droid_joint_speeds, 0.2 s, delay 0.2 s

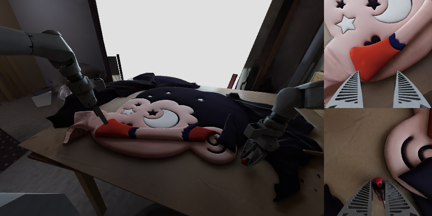R joints 44 -73 -158 -98 22 -2 57, 185 -383 41, -2 19 -98, 99 12 1, 34. L joints -30 54 123 -77 -55 53 -52, 357 350 162, 16 -17 -97, -73 -69 0, 97. Base. Camera -230 23 570, 86 0 -50, 0 -100 0

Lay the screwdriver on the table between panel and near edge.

[0.19, 0.24, 0.19, -0.61, 0.26, -0.55, -0.03, 1.00, 0.00, 0.00, 0.00, 0.00, 0.00, 0.00, 0.00, 0.18, 0.000, 0.000, 0.00]
